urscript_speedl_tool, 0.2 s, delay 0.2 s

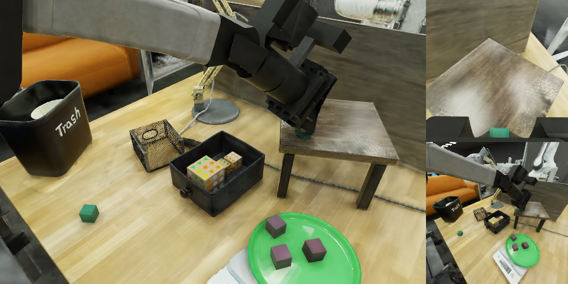R 163 300 440, 71 61 35, 45 -1 -89, 22. Camera 468, -1 60 80, 100 2 0

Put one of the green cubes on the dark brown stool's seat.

speedl(in_tool([0.000, 0.000, 0.000, 0.01, 0.00, 0.00]), a=5)
rq_move(222)
